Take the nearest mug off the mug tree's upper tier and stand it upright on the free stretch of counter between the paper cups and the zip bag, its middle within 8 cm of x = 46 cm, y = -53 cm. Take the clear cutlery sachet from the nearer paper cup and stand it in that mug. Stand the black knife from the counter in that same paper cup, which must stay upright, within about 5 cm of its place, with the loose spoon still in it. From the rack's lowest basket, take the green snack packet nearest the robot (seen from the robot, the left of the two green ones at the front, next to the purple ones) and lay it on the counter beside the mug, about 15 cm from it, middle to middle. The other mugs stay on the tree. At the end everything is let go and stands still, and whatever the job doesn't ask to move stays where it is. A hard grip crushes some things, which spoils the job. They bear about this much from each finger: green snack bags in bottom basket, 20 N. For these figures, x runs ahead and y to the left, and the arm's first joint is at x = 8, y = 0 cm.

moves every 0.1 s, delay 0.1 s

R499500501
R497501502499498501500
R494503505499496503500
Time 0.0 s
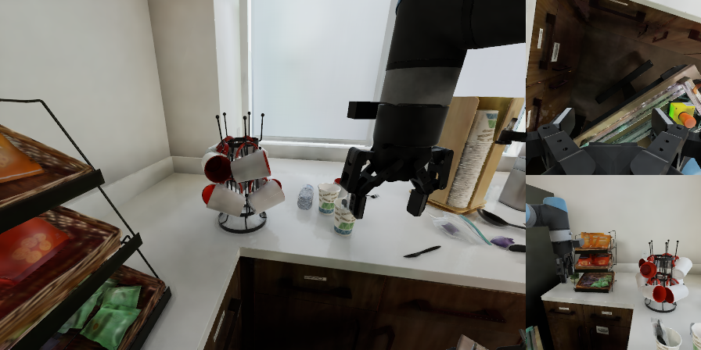C521 R545541323499600500600501508085

R489505508498492505500
R484508513497489508500
R480510517497486510500
R476512521497483512500
R473513525497480514500
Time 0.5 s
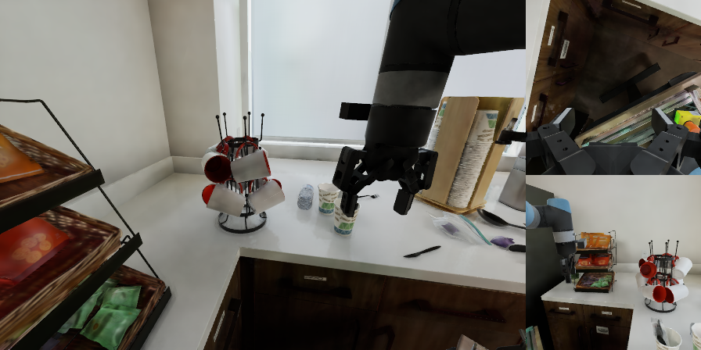C521 R542542326493600498598507517085

R470514529498477517500
R467515534499475519500
R466515538501473521500
R465515542503471523500
R465514545505470525500
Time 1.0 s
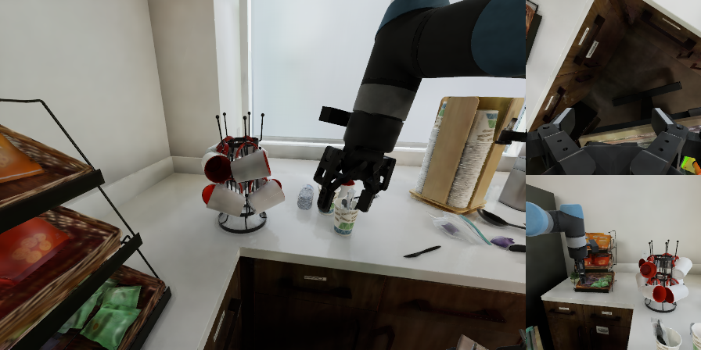C521 R533546335477597494589524540085

R466513548508469527500
R467511552510469528500
R470510554513469529500
R472508557516470530500
R476506559519471530500
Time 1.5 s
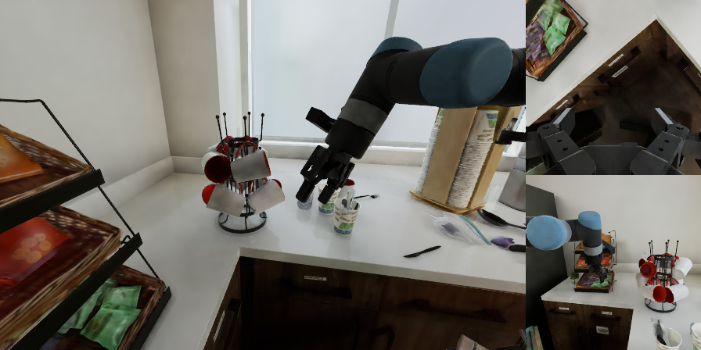C521 R522549350453588491562540568085

R480505560522473531500
R484503561525474530500
R488502561528476530500
R492500561530478529500
R497499559531480528500
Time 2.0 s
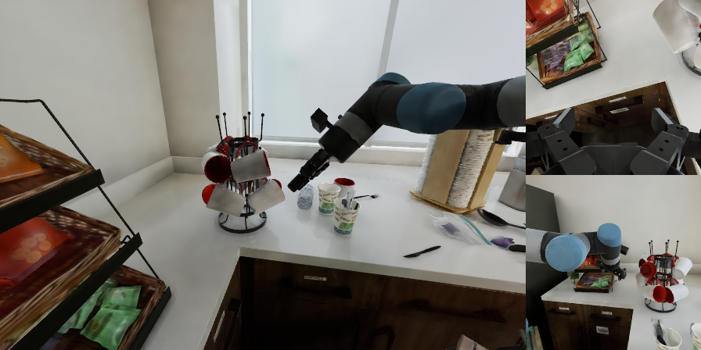C521 R516549370429570494523532592085

R501498557532483527500
R505498555532485525500
R508497552532487523500
R511497549531490521500
R513497545530492519500
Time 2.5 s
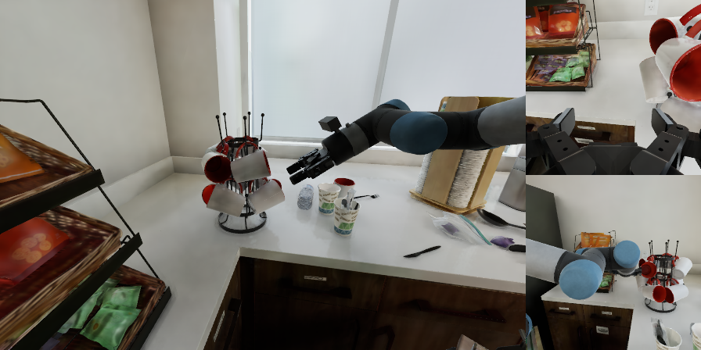C521 R517548387413550500502502600085

R514497540528494517500
R514497535526495515500
R514498530523496513500
R512498525520497511500
R511499520515498509500
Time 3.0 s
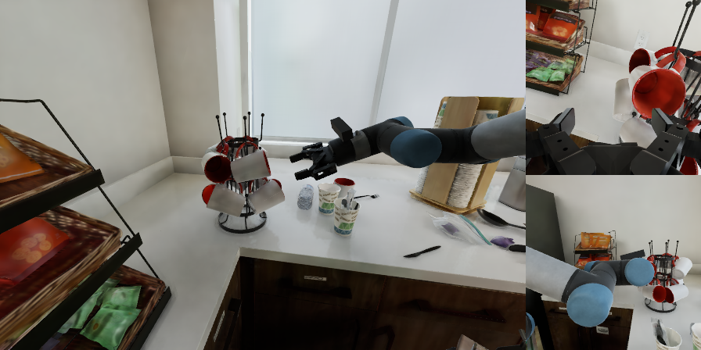C521 R521546398406534507497474597085

R508500514511499506500
R506501509506500504500
R504502505503500502500
R502503502
R501503501
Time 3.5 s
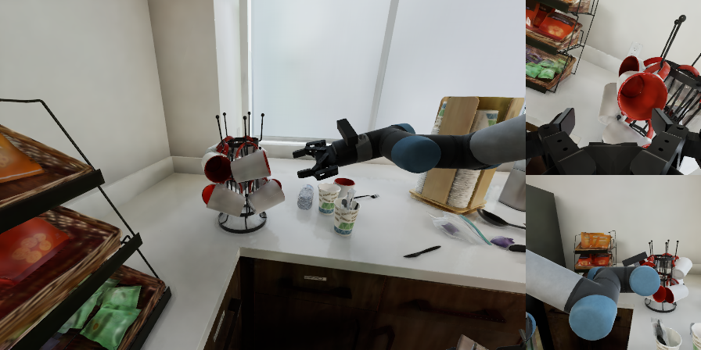C521 R523545401405529509498465594085

R501503501
R501503500
R501502500
hold
hold
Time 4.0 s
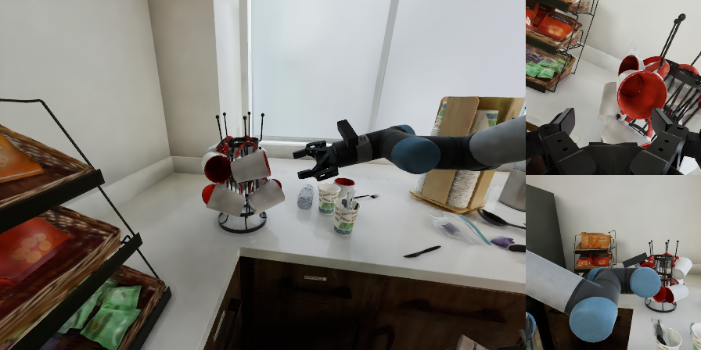C521 R523546401405529509498465594085

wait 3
R498500501
R494502503
R487504506
R479507509501500498500
R470509511
R463510513501501498500
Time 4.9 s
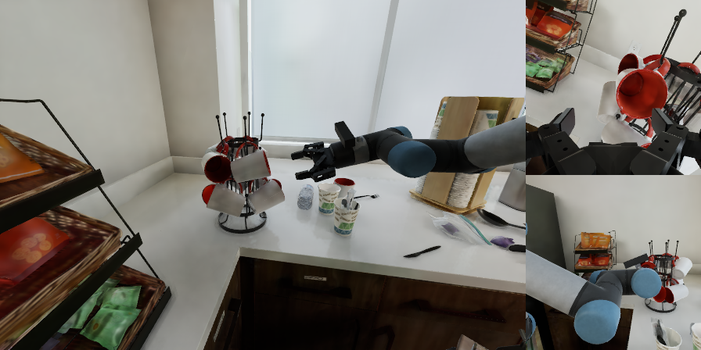C521 R521547403405529509498466594085

R457511512
R453511510
R451511507500502500500
R452510504
R455509501500502502500
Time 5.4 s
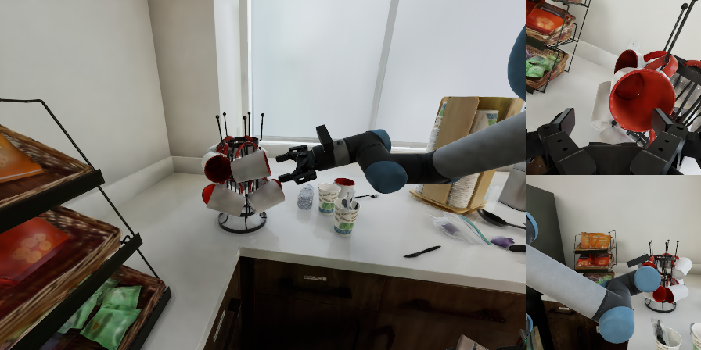C521 R509551406405530510499465594085

R462507499
R471505498
R480503498
R488501499
R493500500
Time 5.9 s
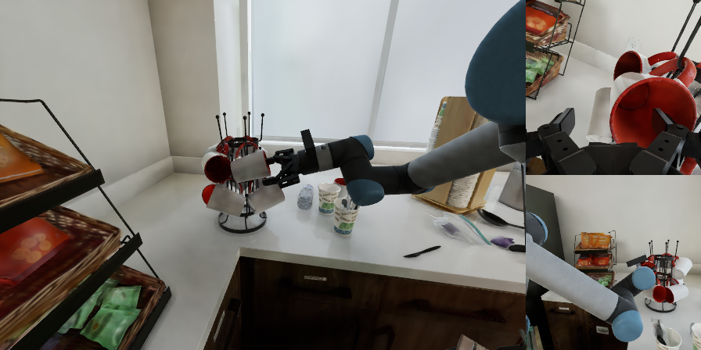C521 R498554406405529512501466594085

R496499500
R497499500
R497499500
R498499500
hold
